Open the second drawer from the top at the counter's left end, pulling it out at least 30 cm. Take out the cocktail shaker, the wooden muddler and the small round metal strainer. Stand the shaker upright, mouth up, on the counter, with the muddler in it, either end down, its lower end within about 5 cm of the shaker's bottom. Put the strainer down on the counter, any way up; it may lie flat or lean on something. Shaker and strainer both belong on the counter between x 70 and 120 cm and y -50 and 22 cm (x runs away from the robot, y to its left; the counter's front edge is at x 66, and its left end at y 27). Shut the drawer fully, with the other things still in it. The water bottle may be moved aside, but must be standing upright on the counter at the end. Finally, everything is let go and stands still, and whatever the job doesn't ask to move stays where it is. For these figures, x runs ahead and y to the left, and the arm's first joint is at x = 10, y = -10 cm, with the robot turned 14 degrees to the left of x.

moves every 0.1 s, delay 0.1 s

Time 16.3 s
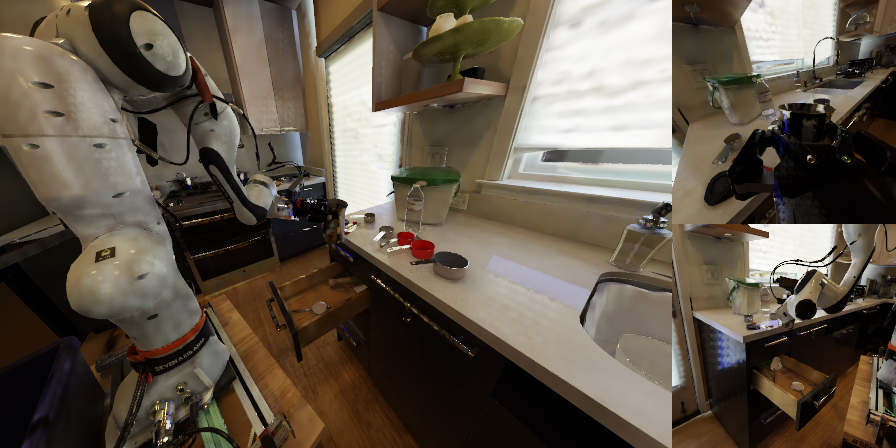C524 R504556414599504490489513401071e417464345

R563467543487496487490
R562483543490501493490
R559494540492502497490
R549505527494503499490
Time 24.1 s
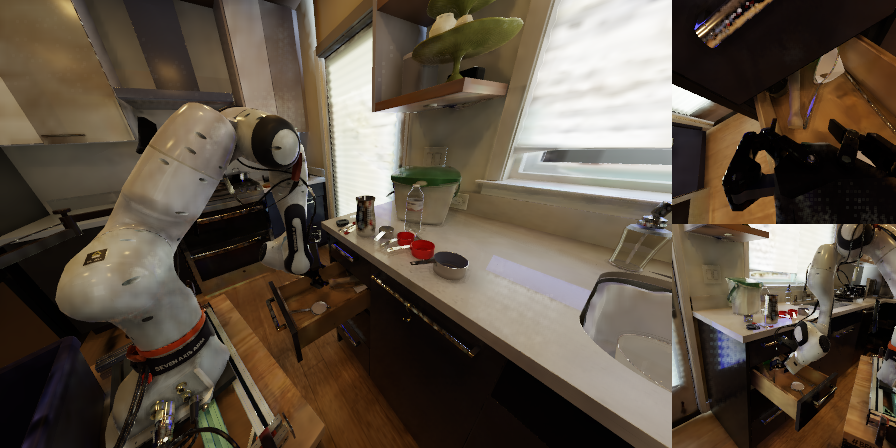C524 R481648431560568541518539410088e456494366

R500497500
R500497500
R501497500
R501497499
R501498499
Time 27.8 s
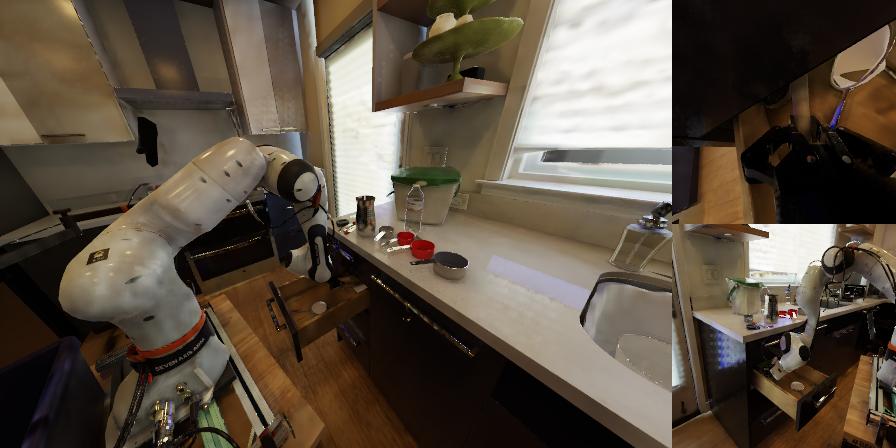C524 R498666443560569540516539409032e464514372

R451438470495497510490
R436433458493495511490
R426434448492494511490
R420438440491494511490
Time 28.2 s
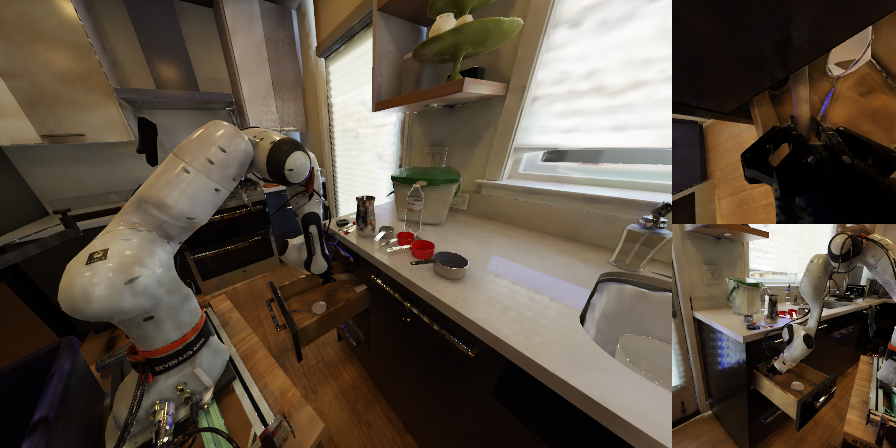C524 R485656439548578540515537408032e460503368

R420443434490494511490
R422446431490495511490
R434439432491502506490
R446431433493509502490
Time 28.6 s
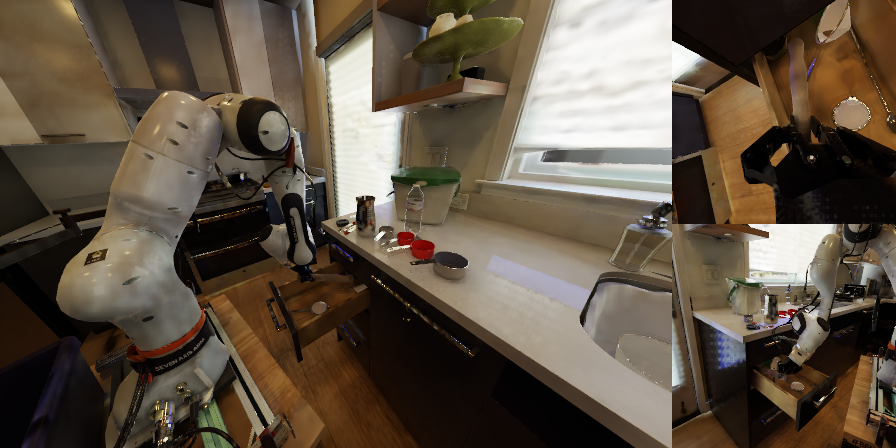C524 R461645426532588535516532407032e450486362

R473425442497520493490
R494421450500527486490
R512421457502532481490
R523423460502534478490
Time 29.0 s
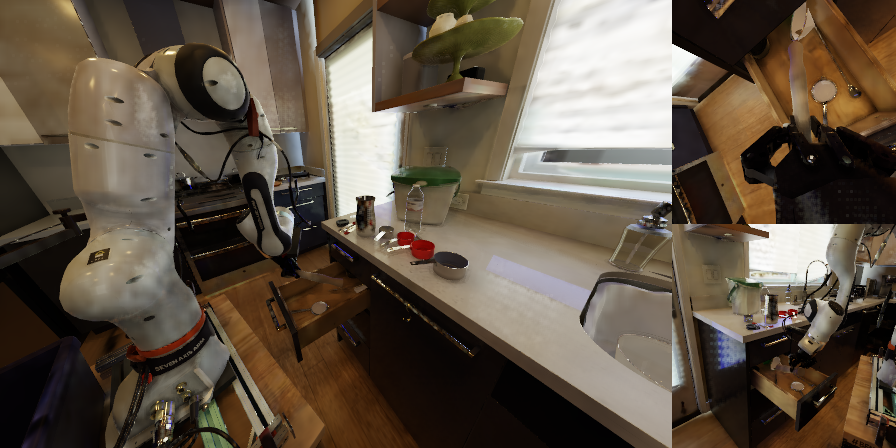C524 R451628416536590526497529404032e434471352

R530423460504536479490
R533423459505537482490
R537421459507537486490
R540419459510537489490
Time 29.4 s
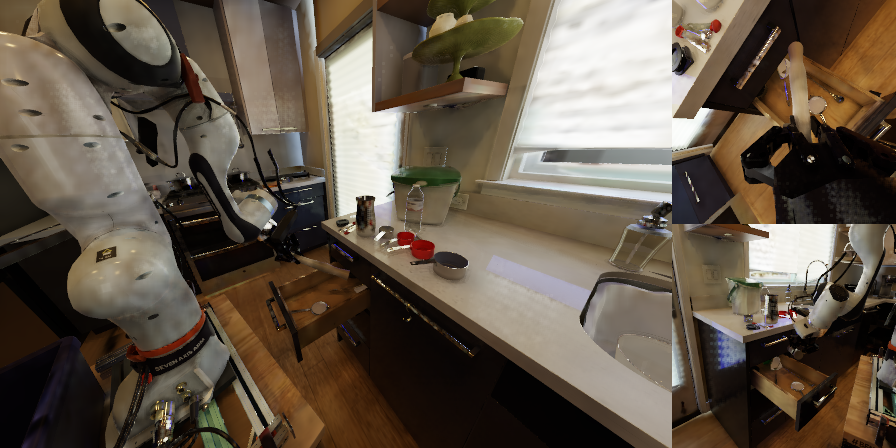C524 R457608413554583514468537413032e414462339

R541417461513536493490
R542418461515535496490
R541420462517533501490
R538423464519532504490
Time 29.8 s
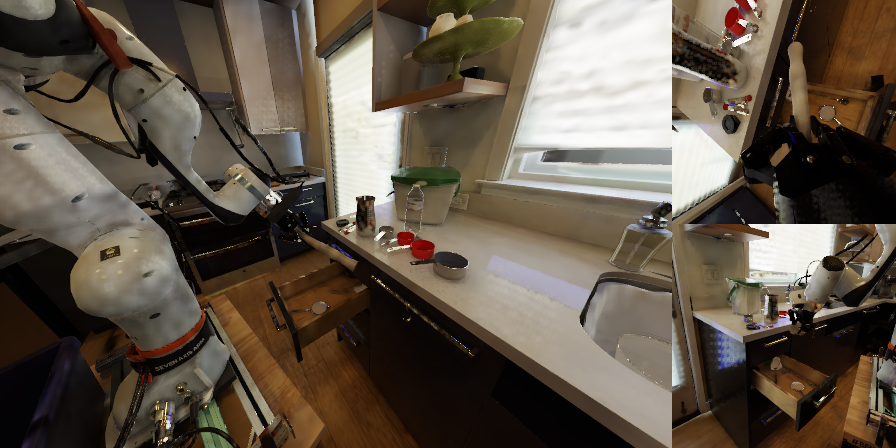C524 R470584411560579508442550436032e398460323

R536427467520530506490
R534429471521529507490
R532432474521529509490
R531434477521529510490
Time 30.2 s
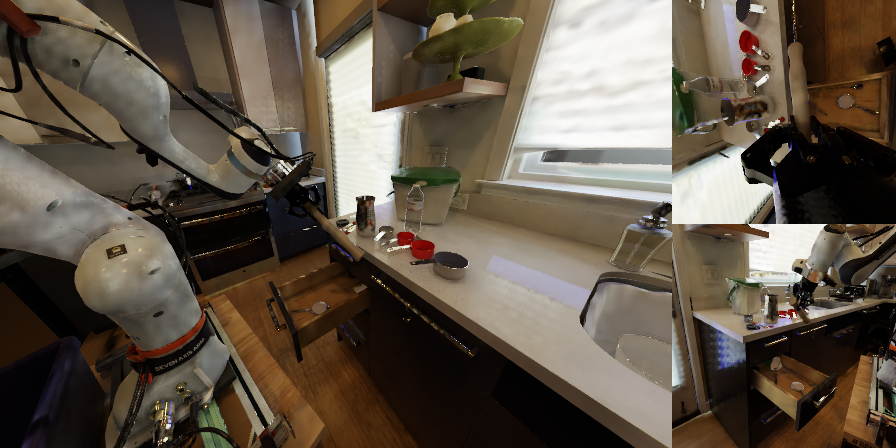C524 R483559408558581511424559471032e390461309

R530435479521528511490
R529437482522528512490
R528438484522528513490
R528439486523528514490
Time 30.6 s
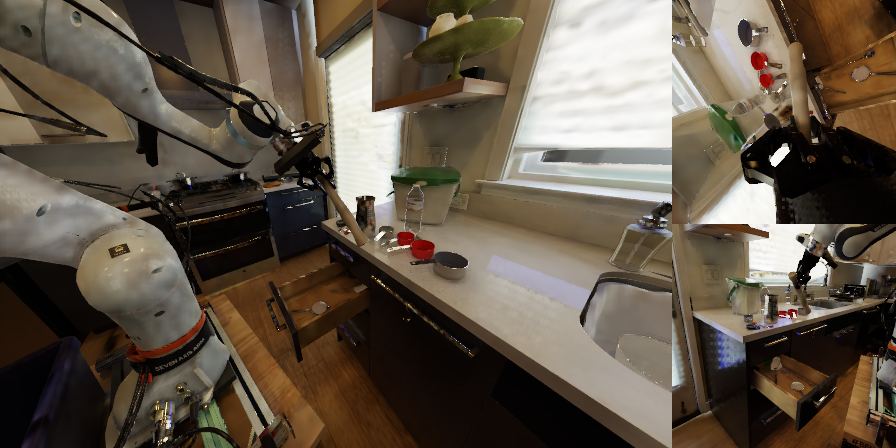C524 R496536406555581518417555508032e389463302

R527440489523528514490
R527440491523528514490
R528443498524527514490
R530445506525526514490
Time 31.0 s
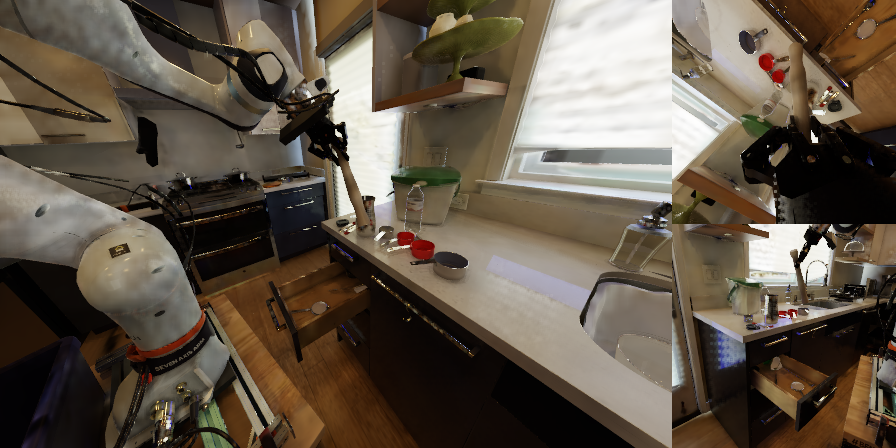C524 R507513404554580527419540544032e391463301

R534456527526523513490e522490530
R538465546527520512490e530488539
R537483562524514508490
R537497571521509505490
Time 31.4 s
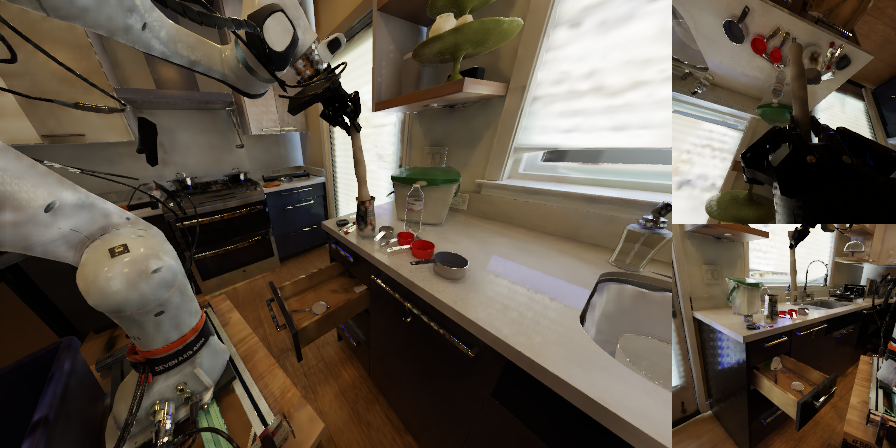C524 R517494411555574539429516569032e396461305

R529509564515505503490
R520513555512503503490
R510512535507502504490
R502509518504501504490
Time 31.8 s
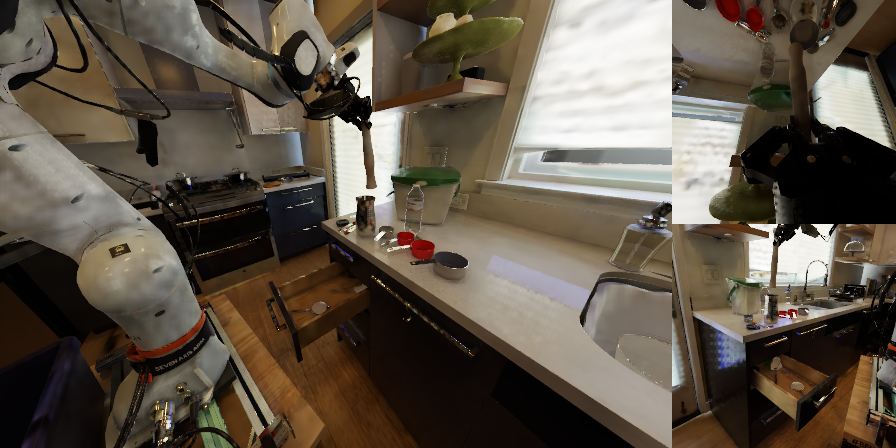C524 R527492429557566549433504574032e405459317

R497507506501501504490
R493507500500501504490
R492508499500501504490
R492510499500501504490
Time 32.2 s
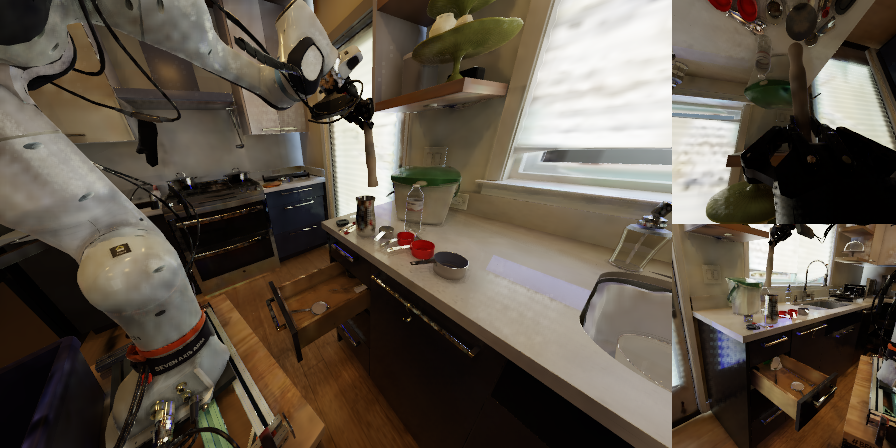C524 R529492432557565550433502574032e408459319

R492511498499500504490
R494511497499500503490
R496509496
R498505495
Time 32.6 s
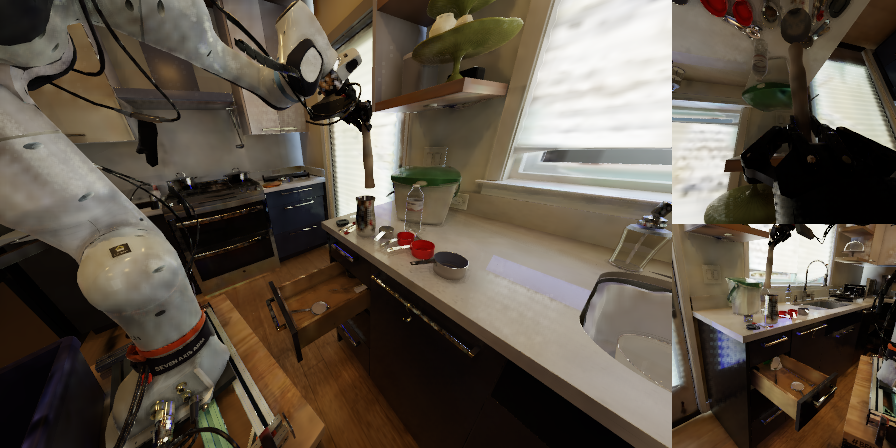C524 R528494433556566550433500574032e408459320

R498502496
R498499497
R498498498
R498498498
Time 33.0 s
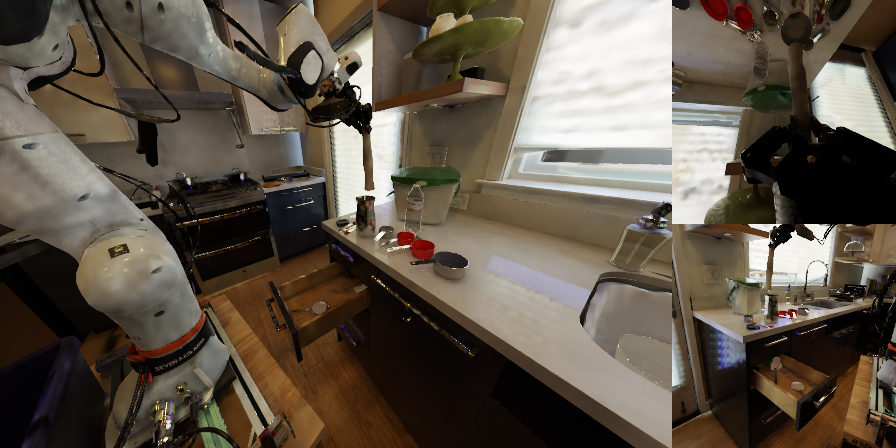C524 R528495432555567550433500575032e407459320

R498498498
R499499499
hold
hold
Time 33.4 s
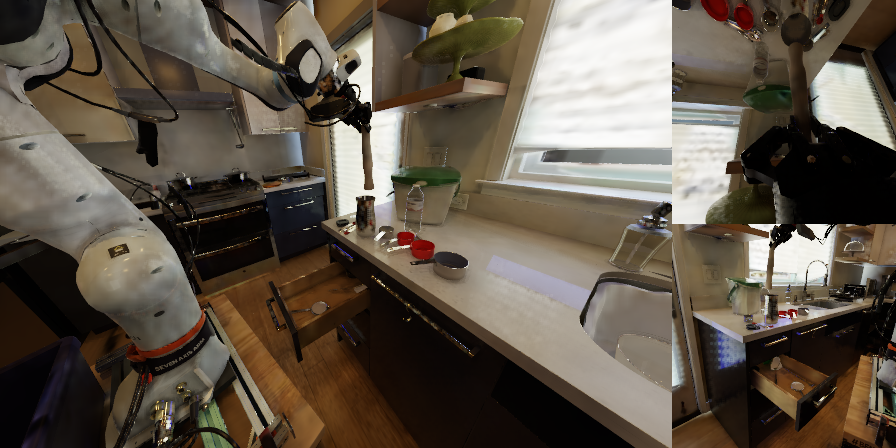C524 R527494432555567550433500575032e407459319

hold
hold
hold
hold
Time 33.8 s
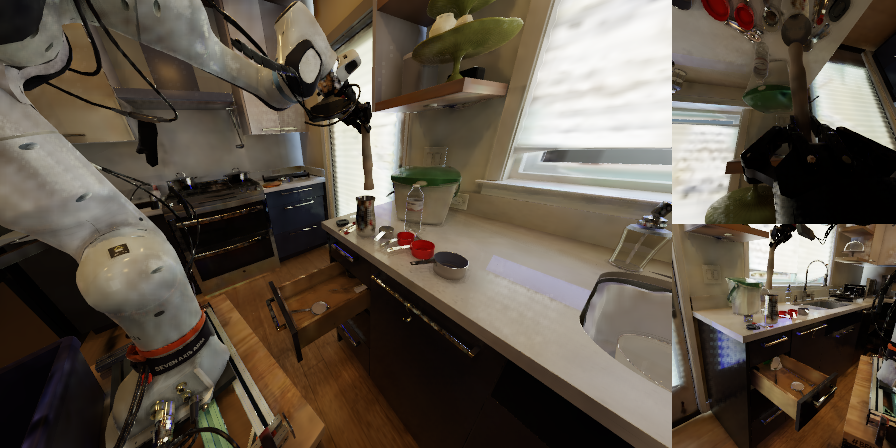C524 R527494432555567550433500574032e407459319

R498511499497500503490
R495522497495500505490
R495541498495500505490
R497556500497500503490
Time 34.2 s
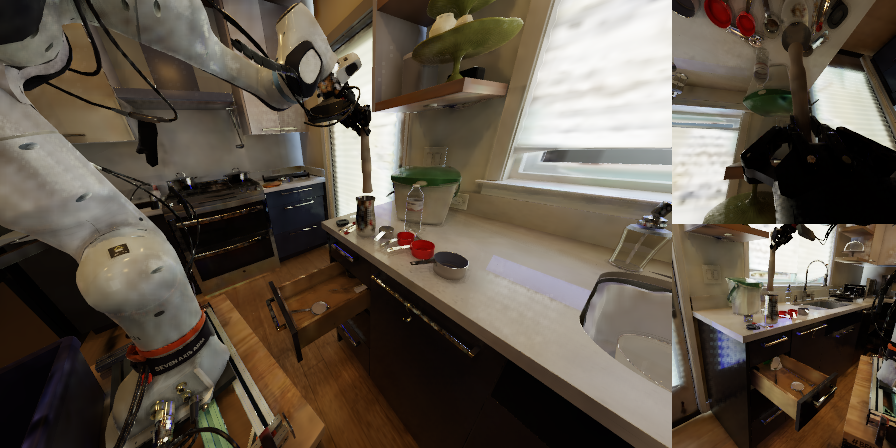C524 R526498431553570548433500574032e407459319

R499569502
R502576503
R504574504
R505570503
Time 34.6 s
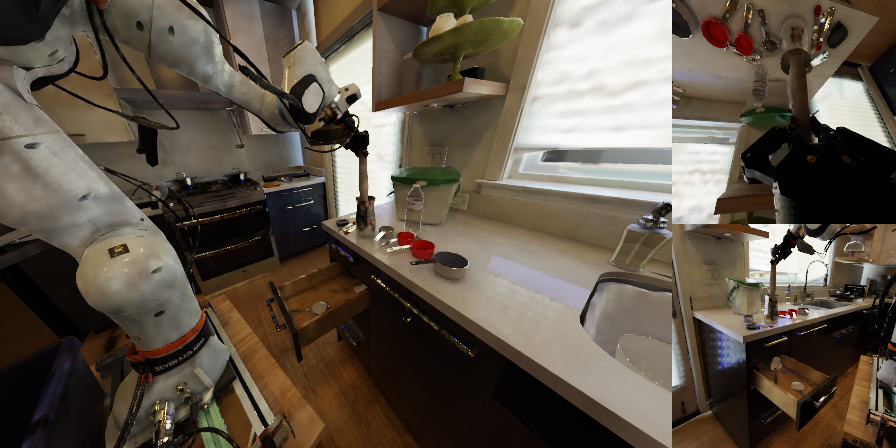C524 R524517430551573546433500574032e408459321

R505557503
R505547503
R504534504
R504524505
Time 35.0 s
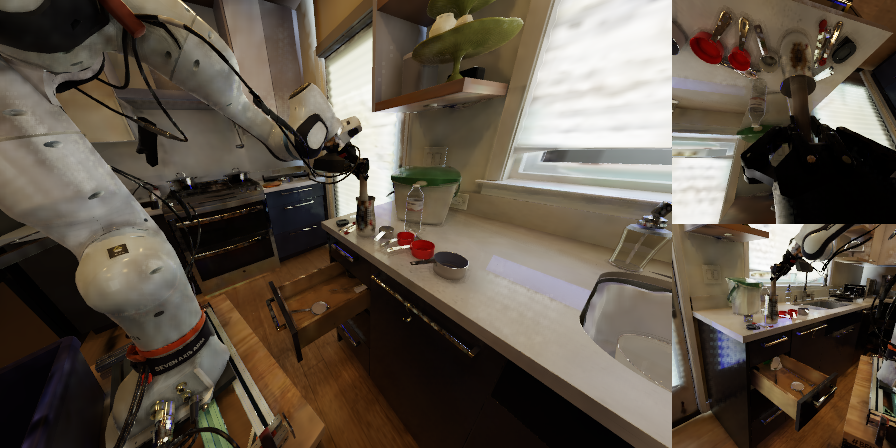C524 R525536430551573546433500574032e412459325

R504513505
R504505505
R504500505
R504498505
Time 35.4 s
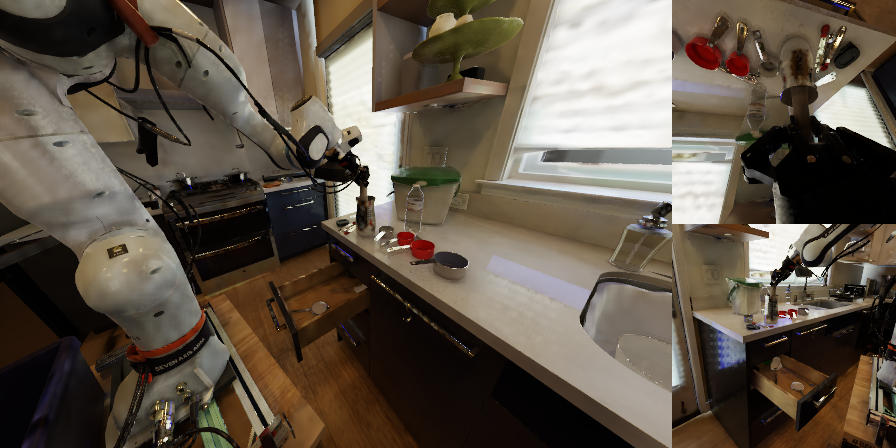C524 R525541430551573546433501574032e414460327

R503499505
R503500504
R502501503
R502501502
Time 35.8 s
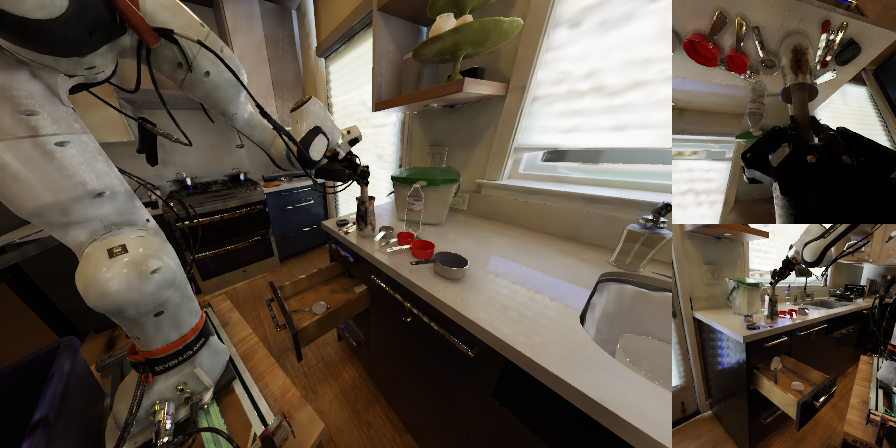C524 R525540431552572546433500574032e414460327

hold
hold
hold
hold
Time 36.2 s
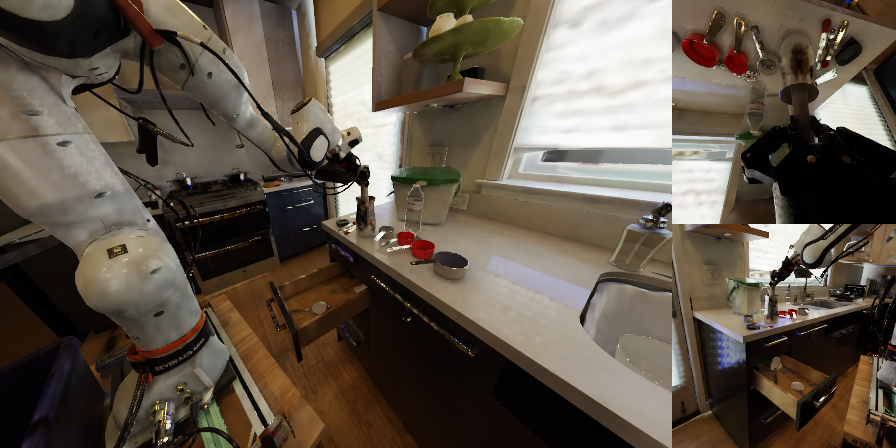C524 R526541431552572546433500574032e415460328

hold
hold
hold
hold
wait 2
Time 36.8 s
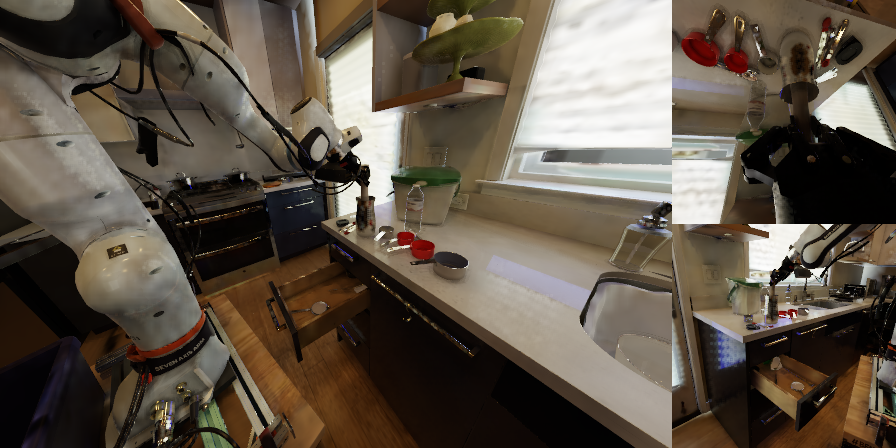C524 R526540431552571547433500574032e415460328

hold
hold
R499501500500499501535
R499500500500499501535
R499500500500499501535
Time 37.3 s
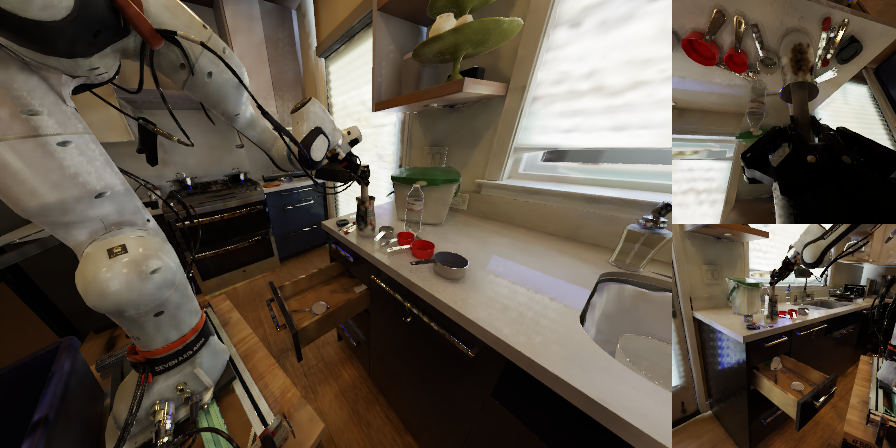C524 R526540431552571547433500574036e415460328

R499502500499499500525
R489502491499499501516
R481502483499499501506
R463499467
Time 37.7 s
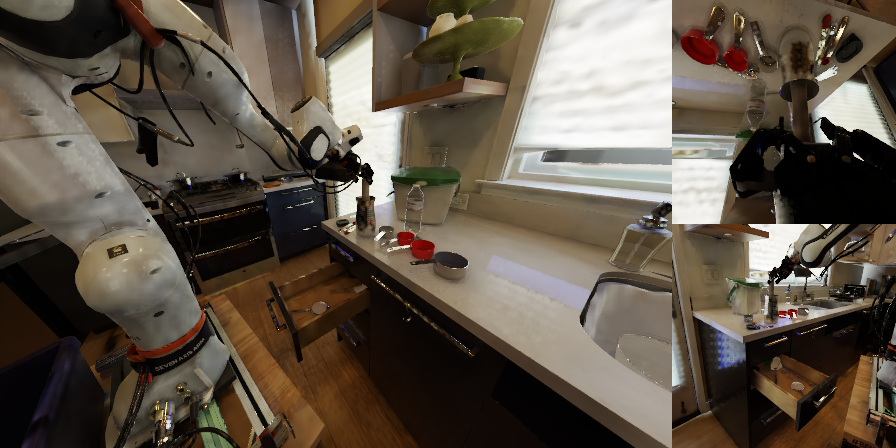C524 R526540431552571547433500574066e414460327

R447496452
R438501441498501503500
R433508435498503505500
R447535443495508511500
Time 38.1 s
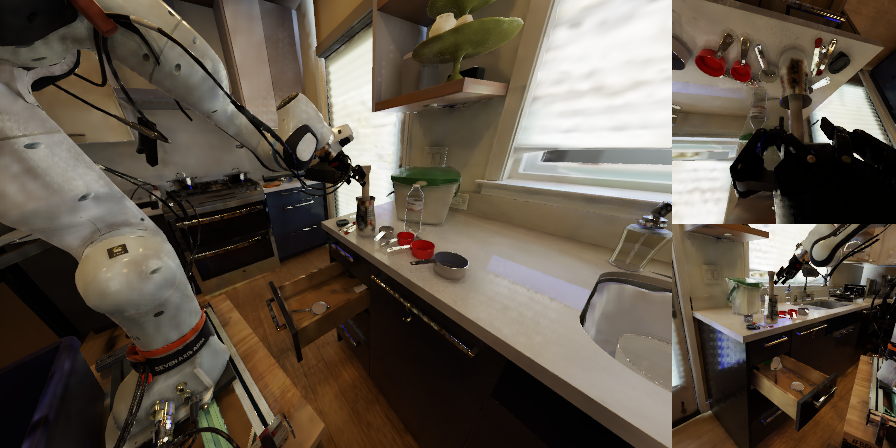C524 R516539422551572547433499574066e407459319

R463560453493514517500
R480582465492518522500
R492594474491520525500
R497600480491521526500
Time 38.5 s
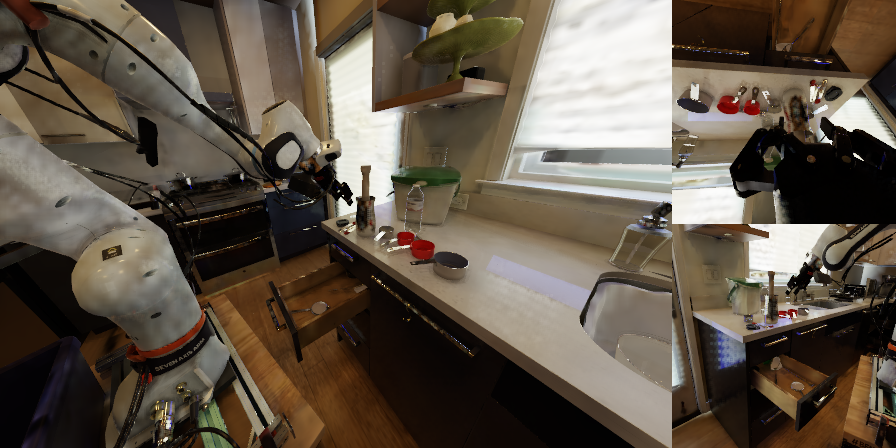C524 R505554409542583537442494581066e400460314

R498603485490522526500
R493601489490521525500
R487599493491520523500
R476595495492518520500
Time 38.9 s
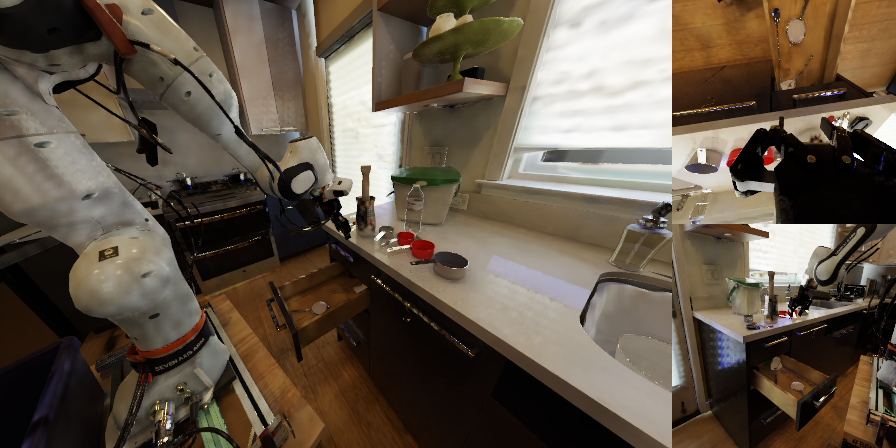C524 R502583403525594521461490592066e413460326

R467592496492517518500
R456586499493515514500
R448580501494513511500
R440576503495511508500
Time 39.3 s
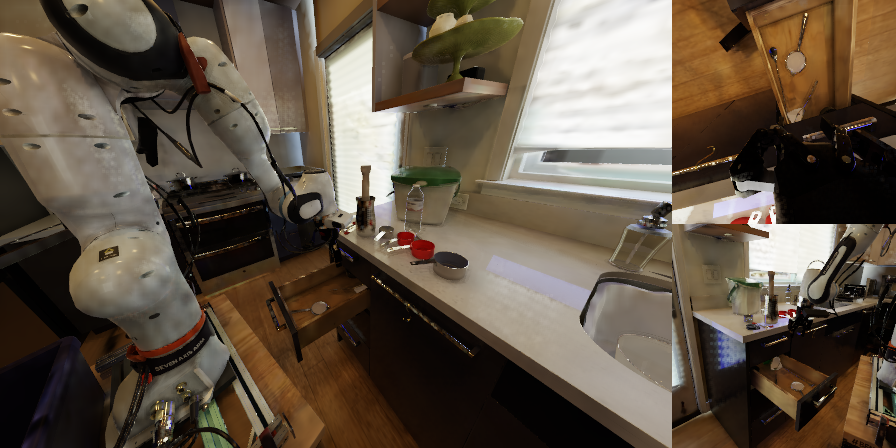C524 R492609401510599510476493597066e426464340

R433574502495509506500
R432570500495508505500
R433567498495508504500
R447555496496507503500
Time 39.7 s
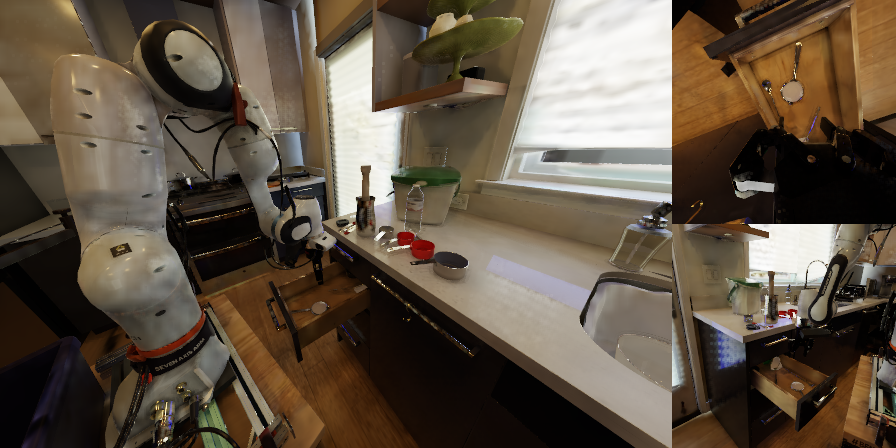C524 R472630402502600504484497599066e433471353

R459545495496506502500
R477528495498505501500
R491515496499504500500
R500505497500504499500
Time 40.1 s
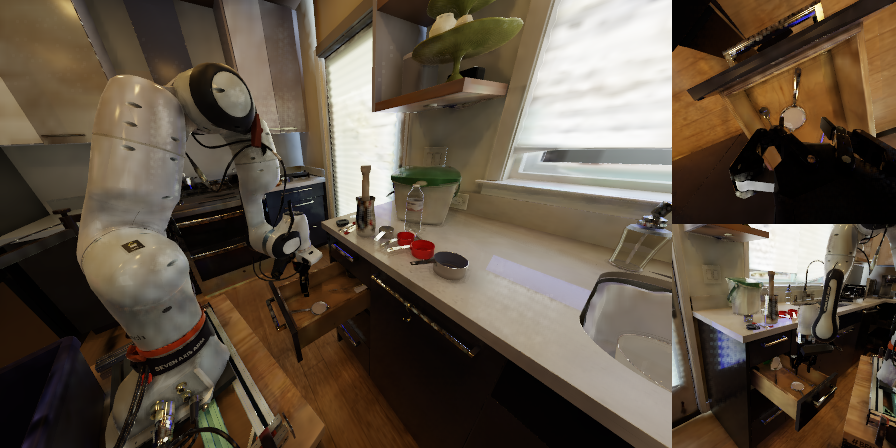C524 R459643402499600499487500599066e435478364

R502501498501503499500
R501500499501503499500
hold
R499501498
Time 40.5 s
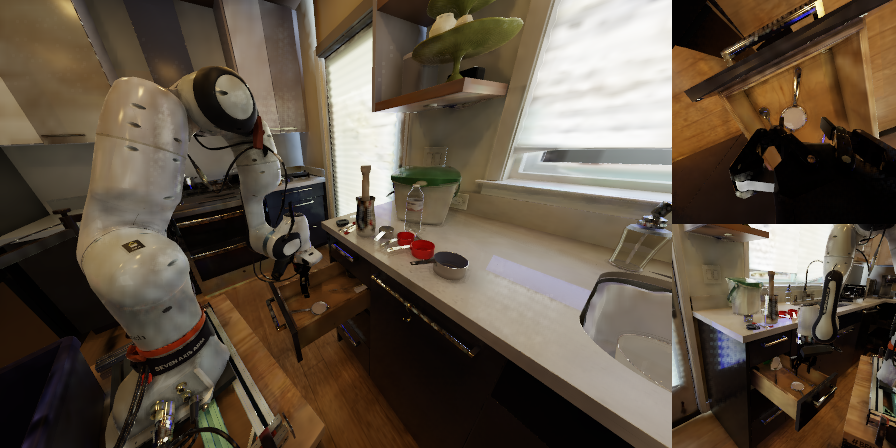C524 R460644402499600500489500599066e435479365

R498501497
R498501497
R498500497
R499500498
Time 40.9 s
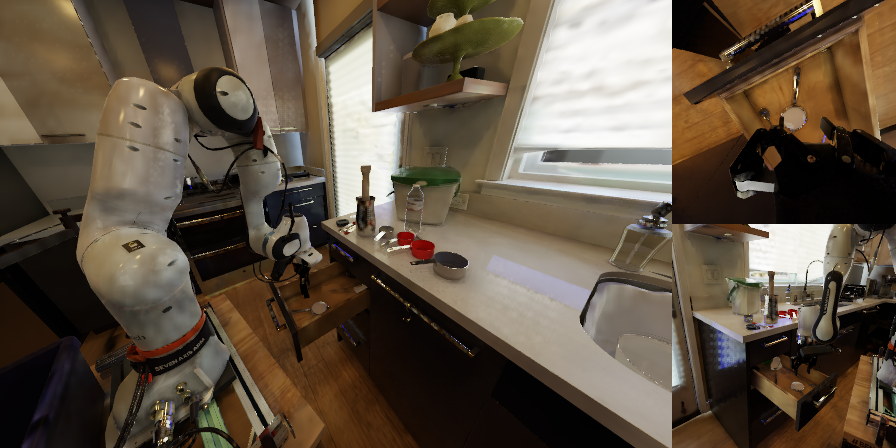C524 R460644402500600500490500600066e435479365

hold
hold
hold
hold
R496510500500500500466
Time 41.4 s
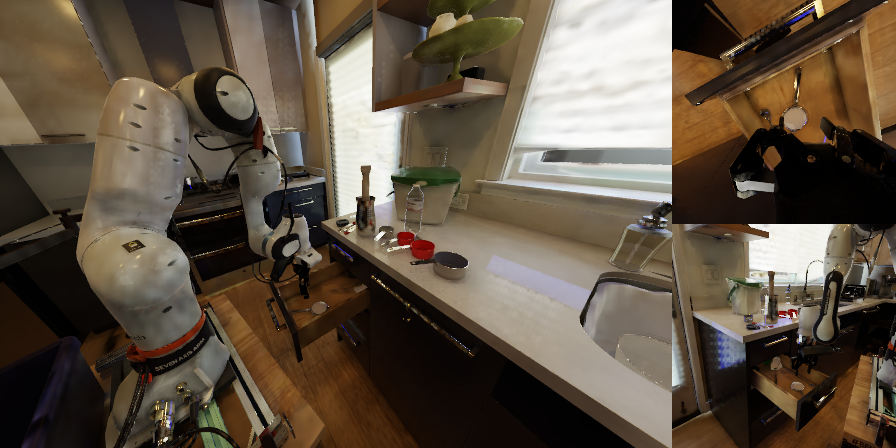C524 R460644401500600500491500600066e435479365

R493522500500501500466
R489537500500501500469
R487549500499501500480
R490553501499501500490
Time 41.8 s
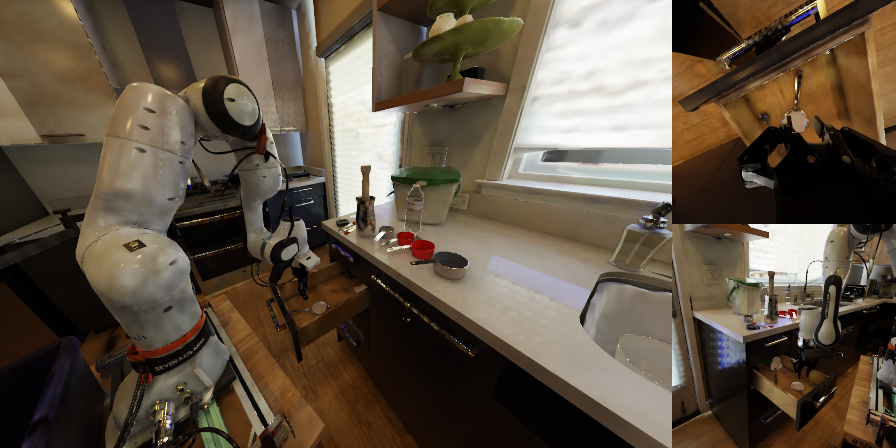C524 R457649401500600500491500600037e437482369

R495553504
R500547505
R504541506
R505532506
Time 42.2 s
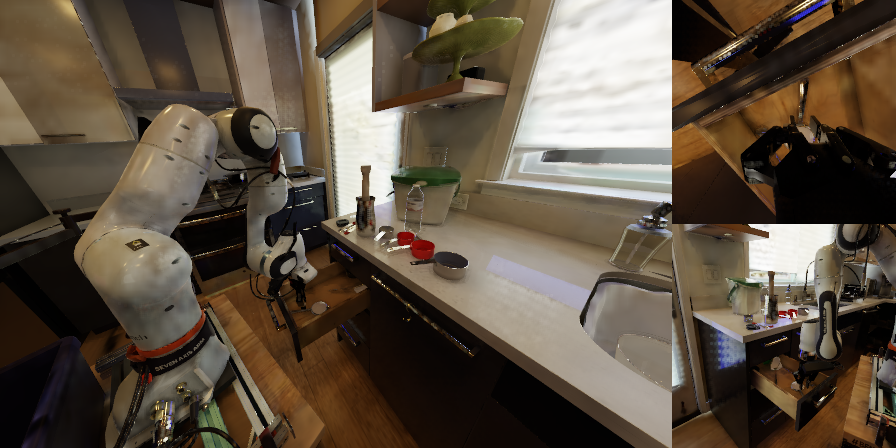C524 R454662400500600500490500600032e440493378

R505525506
R504516506
R504510505
R503506505
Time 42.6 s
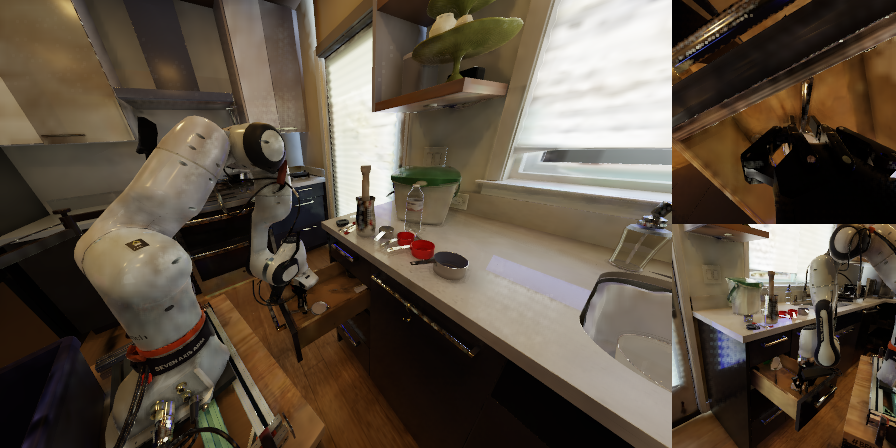C524 R455668400500600500490500600032e442500381

R503503504
R503503504
R502503503
R502503503500501500468
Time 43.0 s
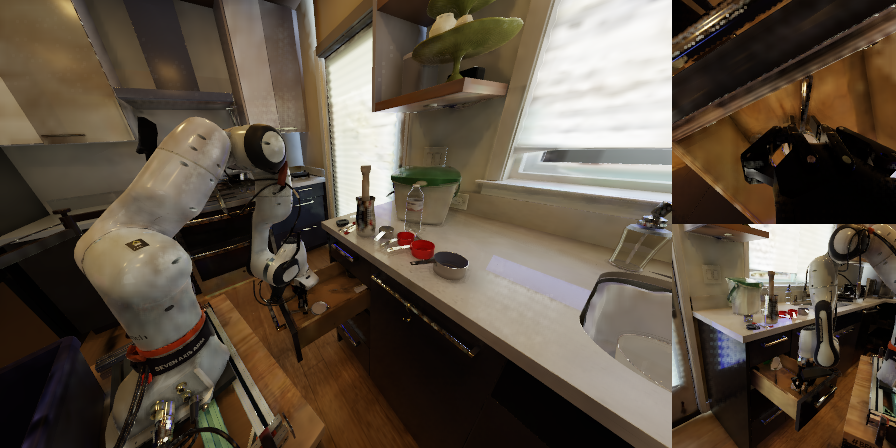C524 R455668401500600500491500600032e442500382

R500503502500501500468
R499502502500500501472
R498501501500500501482
R498501501500499501490
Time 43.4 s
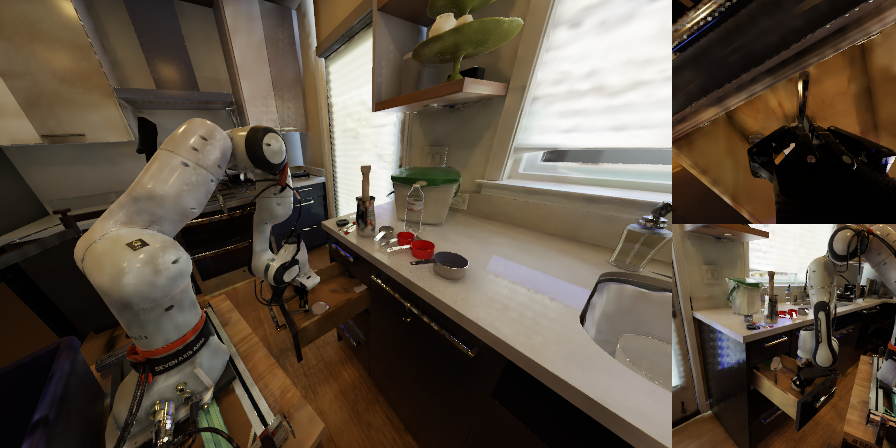C524 R456669401501600500493500600010e443501382

R498501500500499501491
R499488500500499501491
R501476500
R504451500
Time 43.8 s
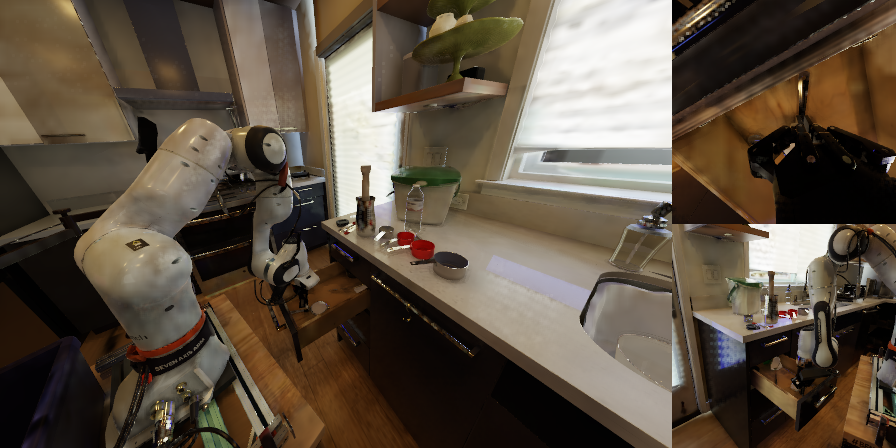C524 R456669402500600500492500600010e442500381

R507426499
R511405490
R513392479499500503491
R519394457498500505491
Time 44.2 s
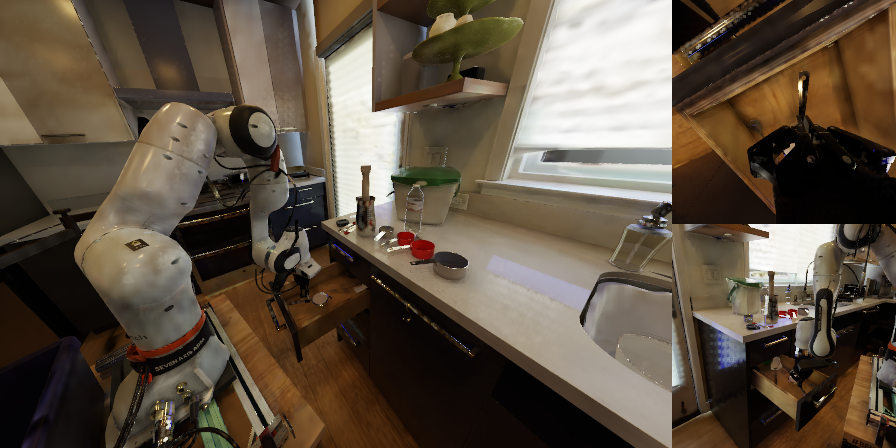C524 R458655404500600500492500600010e439489373

R524402439498499507491
R528413425498499509491
R528422419498498510491
R527427419499498510491
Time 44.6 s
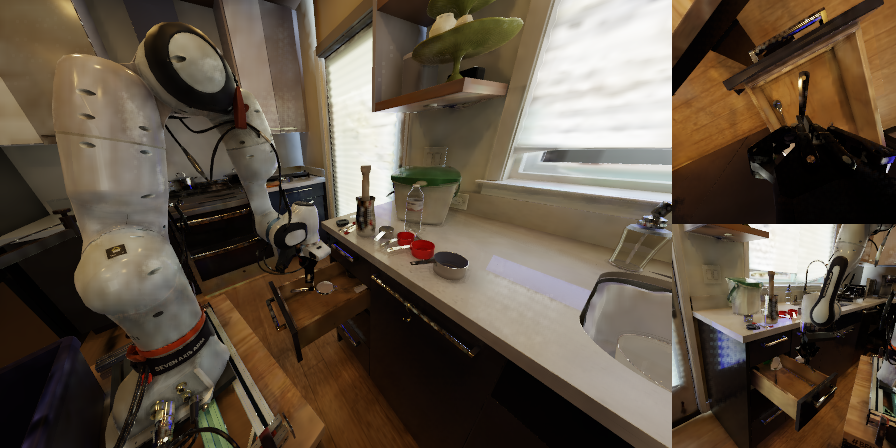C524 R468630391492600498492501600010e432469349

R525430423499498509491
R525432425499498509491
R525433425499498509491
R528434425498498509491
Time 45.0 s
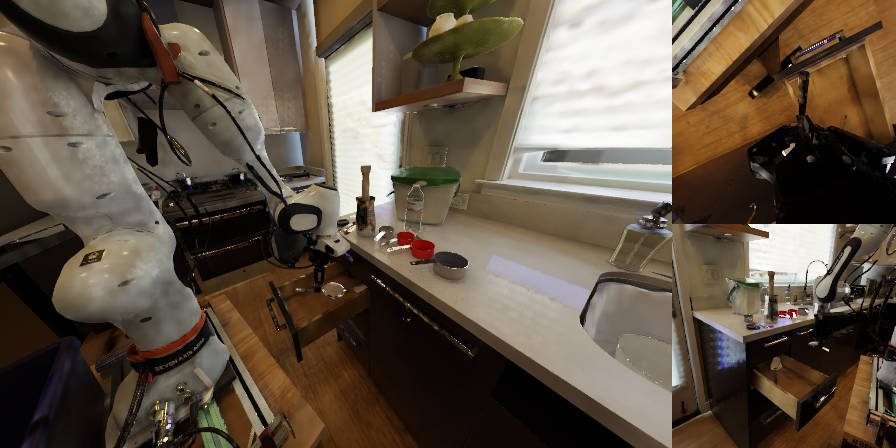C524 R477612370480598497490501600010e421461331

R531434425497498509491
R533435425497498509491
R533436425496498510491
R535438425496498510491
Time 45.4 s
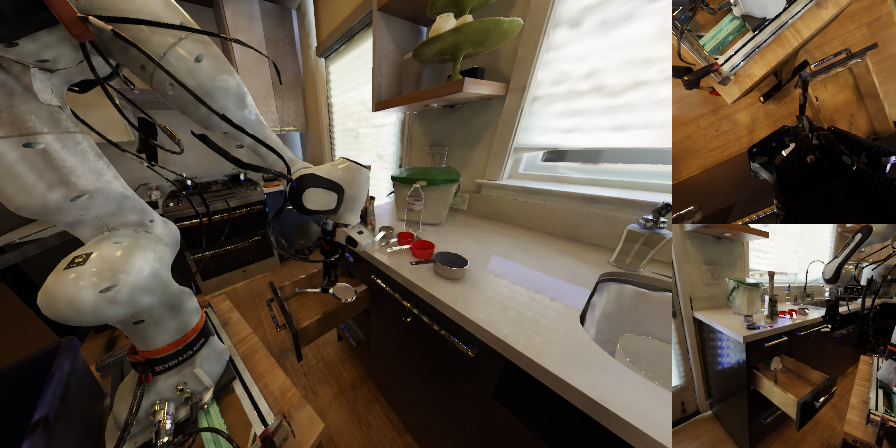C524 R486594350471595496489501599010e414459322

R536439425496498510491
R544442429496497509491
R551445432495496508491
R566454443496494505491
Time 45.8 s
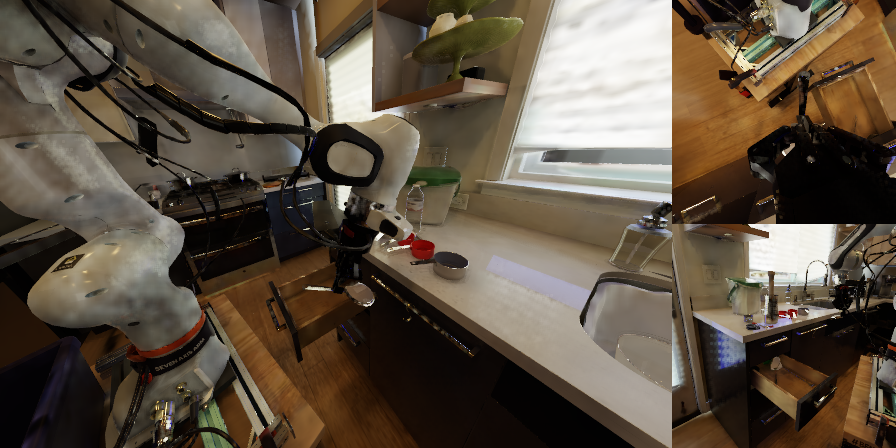C524 R497576331463593495486500599010e415460320

R577463452496493504491
R588476469497491500491
R595486482498490498491
R597498499500490495491
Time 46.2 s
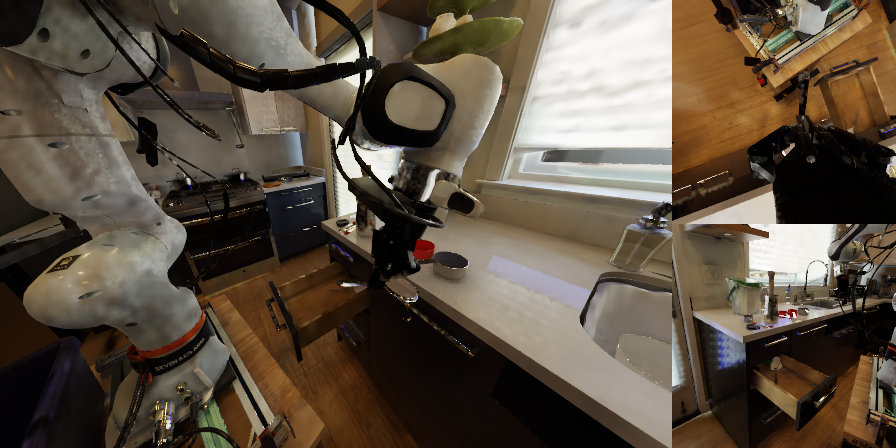C524 R518564320465593493478499598010e428462322

R597505510502490493491
R597509516503490491491
R598510520503490489491
R599510521503490487491
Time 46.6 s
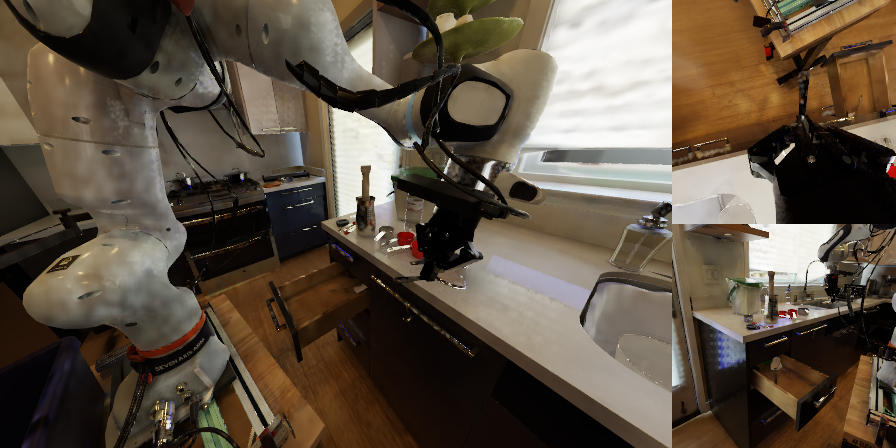C524 R544566325473596493467497594010e446470328

R599509521504490487491
R599509520504490487491
R599509519504490487490
R593514516504491487490
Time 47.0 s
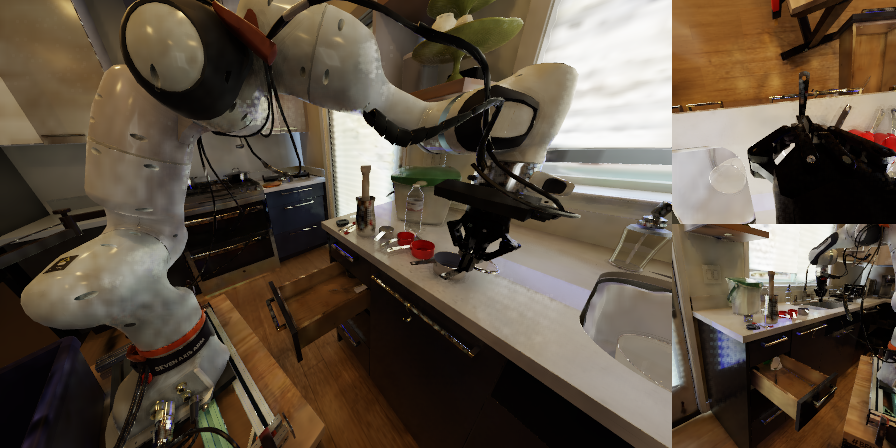C524 R570570335486599497456497590010e461482332

R588518514503492488490
R569528508502495490490
R553536503501496492490
R535537498500498495490
